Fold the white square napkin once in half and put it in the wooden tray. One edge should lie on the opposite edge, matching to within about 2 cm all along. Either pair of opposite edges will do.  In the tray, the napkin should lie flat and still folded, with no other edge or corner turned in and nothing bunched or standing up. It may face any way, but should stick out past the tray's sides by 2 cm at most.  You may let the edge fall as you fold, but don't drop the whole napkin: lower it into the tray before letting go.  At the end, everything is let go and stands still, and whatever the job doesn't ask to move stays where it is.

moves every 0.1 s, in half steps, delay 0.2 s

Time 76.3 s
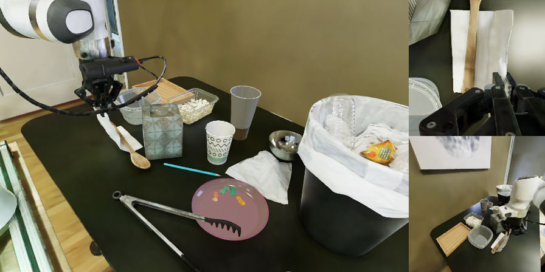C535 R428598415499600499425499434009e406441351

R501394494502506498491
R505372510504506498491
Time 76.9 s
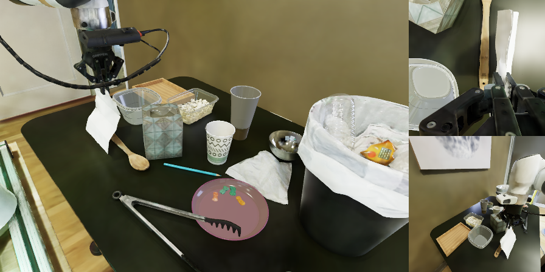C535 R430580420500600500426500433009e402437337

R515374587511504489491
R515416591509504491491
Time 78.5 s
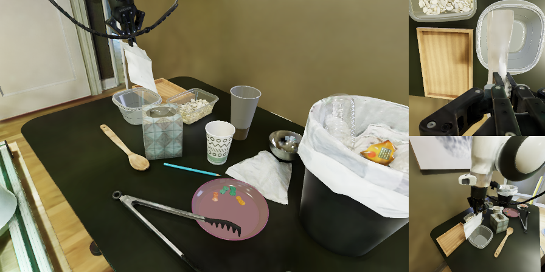C535 R442561468514598512430518431009e407444357

R508492580508504495491
R505490570508504495491
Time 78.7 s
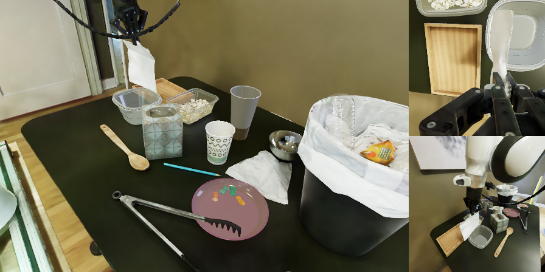C535 R444561474515598513430520431009e409446361

R502488564508504497491
R499486556506504497491
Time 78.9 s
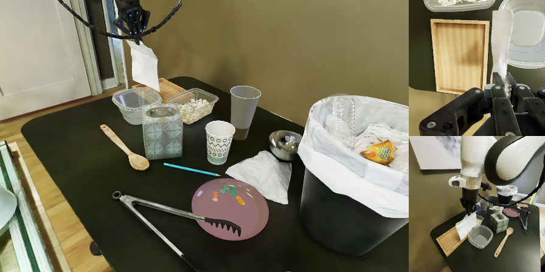C535 R445562479516598514431521431009e410448365

R497484549506504497491
R496482541506504497491
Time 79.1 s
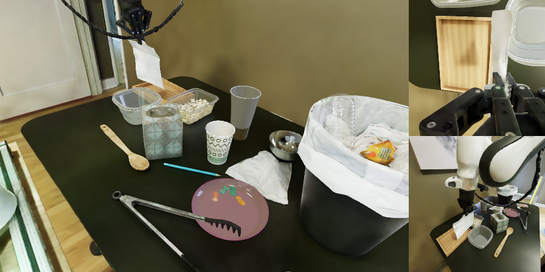C535 R446563483516597515431522431009e410450367

R493482535504504498491
R493482531504504498491
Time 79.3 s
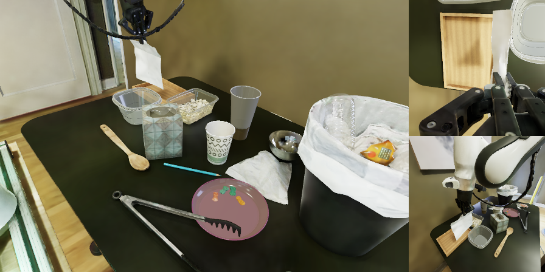C535 R446563486517597516431523431009e411452369

R493480529504504498491
R493480527504506498491
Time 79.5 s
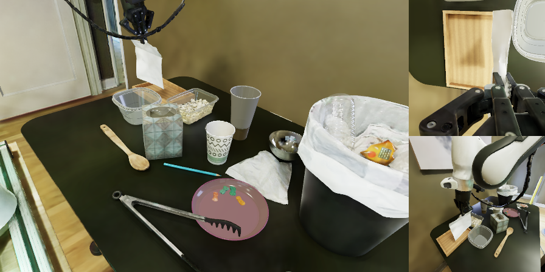C535 R447563488517597517432524431009e411453371

R492480521504506498491
R491480515502506498491
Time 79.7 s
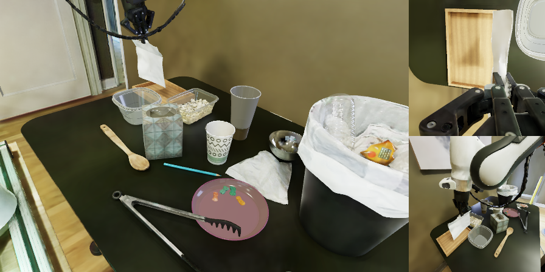C535 R447564489518597517432524431009e412453372

R491480511
R491478507
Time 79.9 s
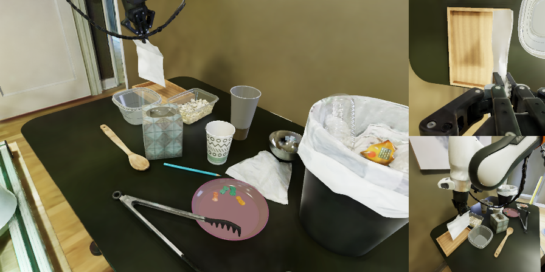C535 R447564491518597517432525431009e412454372

R490478505
R490476503
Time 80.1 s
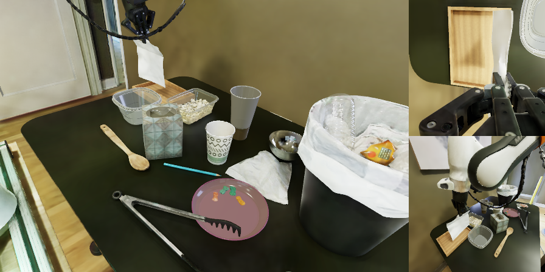C535 R447564491518597518432525431009e412454373

R490478501
R494484497
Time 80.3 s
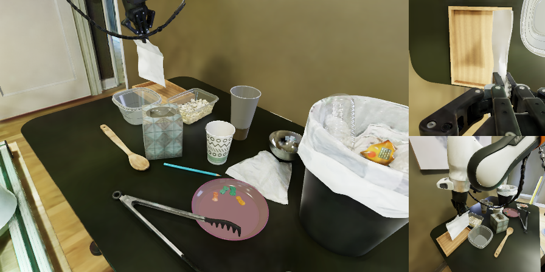C535 R447564492518597518431525432009e412455373

R497488494
R501492492
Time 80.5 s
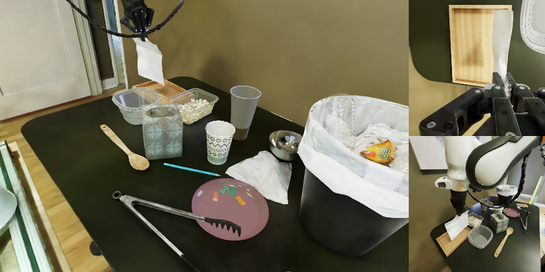C535 R446562493519597518431526433009e411455373

R501494492
R501498492
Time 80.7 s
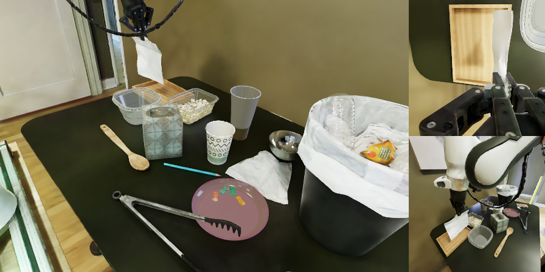C535 R446562493519597518430526433009e411454373

R499500492
R497502494
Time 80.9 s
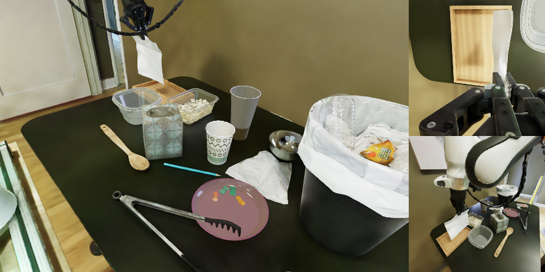C535 R446561492519597517430526433009e411454373

R497502494
R498502496
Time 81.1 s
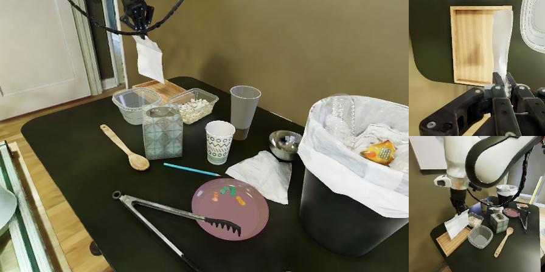C535 R446561492519597517430526433009e411454373

hold
hold
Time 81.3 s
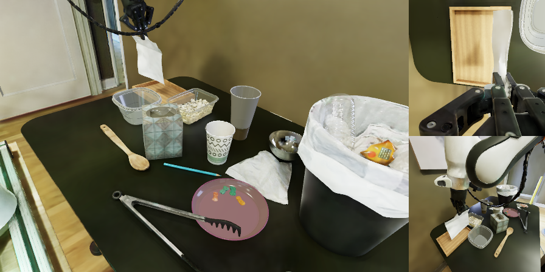C535 R446561492519597517430526433009e411454372

hold
hold
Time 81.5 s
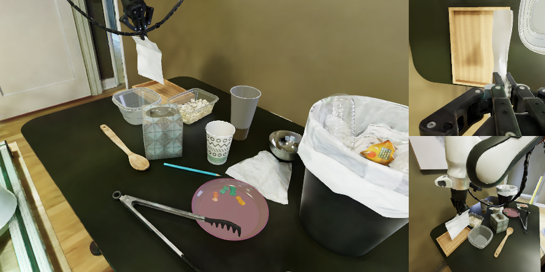C535 R446561491519597517430526433009e411454372

hold
R499528514
R498556524
R497576534
R503596548
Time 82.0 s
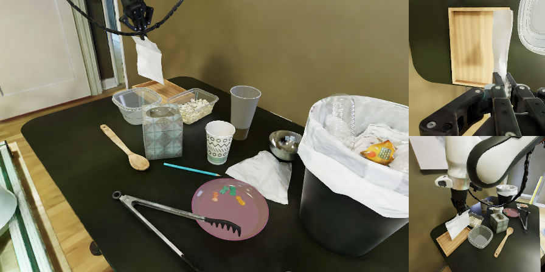C535 R446562491519597517430525433009e411454372

R510604557
R514590561
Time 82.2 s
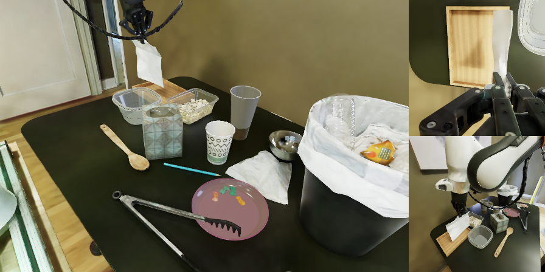C535 R445566492519597517431525432009e411455374

R531582571
R544574580
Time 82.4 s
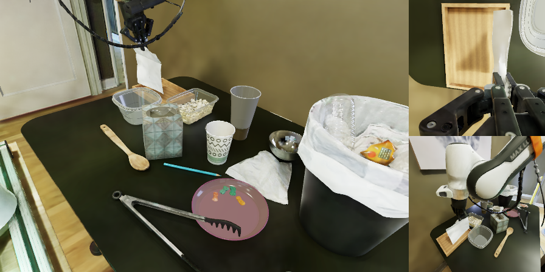C535 R445573493519597516431525432009e412459378

R545558574
R554560577
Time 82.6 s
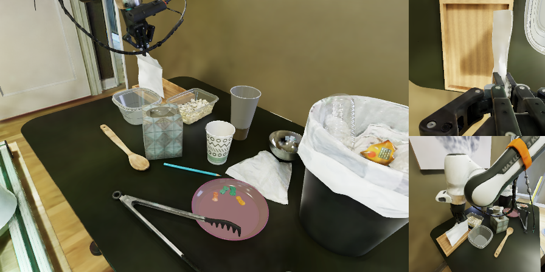C535 R446578496519597516431525432009e413463381

R560562577
R555554567
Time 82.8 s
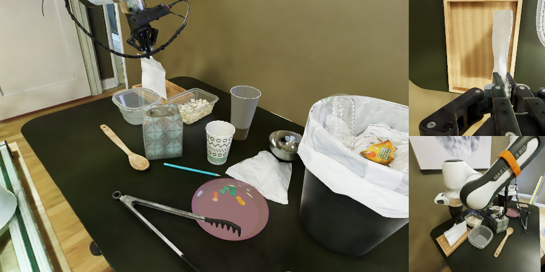C535 R449581500519597517430525433009e414467385

R557564567
R557574567
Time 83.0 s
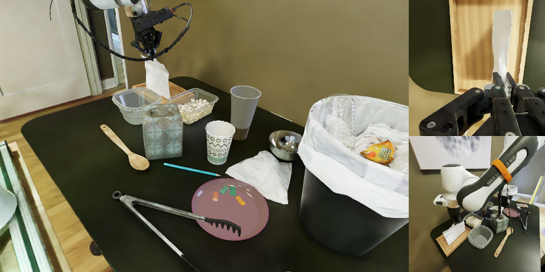C535 R452584503519597517430526434009e416471387

R548568560
R550576561
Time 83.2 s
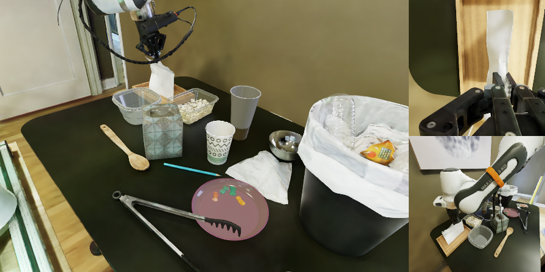C535 R455588506520596518430527434009e417476390

R552580563
R546572558
